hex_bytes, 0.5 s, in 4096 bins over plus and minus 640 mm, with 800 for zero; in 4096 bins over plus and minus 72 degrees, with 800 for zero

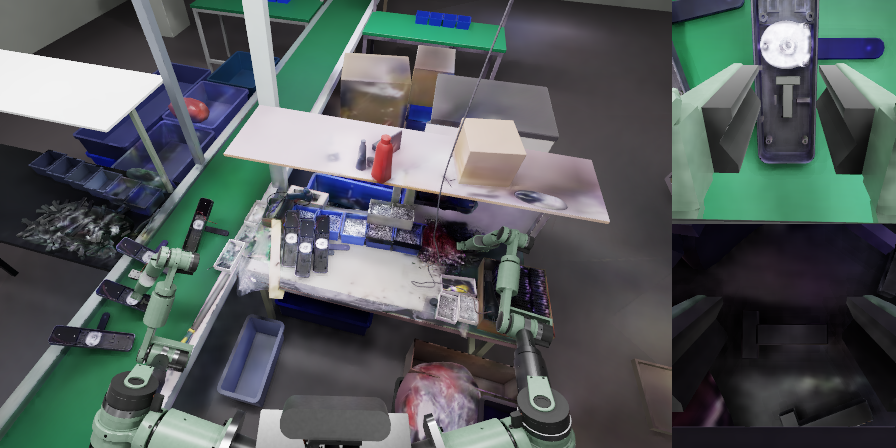R 593 1229 876, 3 89 45, 100 0 -8, 58. L -657 1092 595, -56 82 13, 22 -1 97, 28. Camera 1244, 1 77 63, 100 -2 0

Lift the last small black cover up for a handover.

8077FF7FF800800800358800800800800800800999
